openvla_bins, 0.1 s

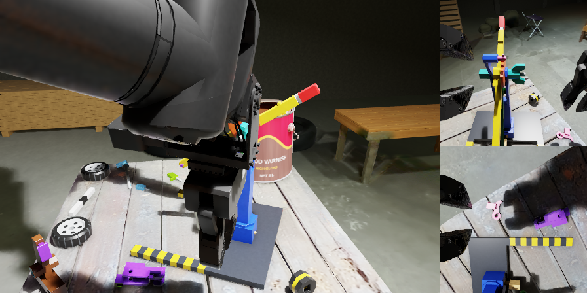R 1 156 474, 3 82 57, 31 -55 78, 30. L 12 -96 616, 71 71 -2, -60 62 50, 39. Camera 467, 0 -91 -41

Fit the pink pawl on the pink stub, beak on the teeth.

128 128 128 128 128 128 86 128 128 128 128 128 128 108
